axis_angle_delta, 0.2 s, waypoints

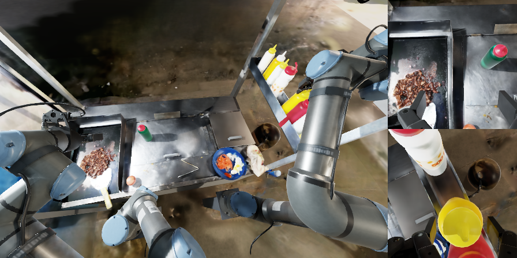R 425 -648 532, 24 -11 -96, -42 -91 0, 65. L 374 365 420, 49 1 -87, -1 -100 -1, 88. Camera 67 3 982, 46 -15 -88, -17 -98 8

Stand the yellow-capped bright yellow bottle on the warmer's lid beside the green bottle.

right position: 0.0 0.0 0.0; gripper: 2.4
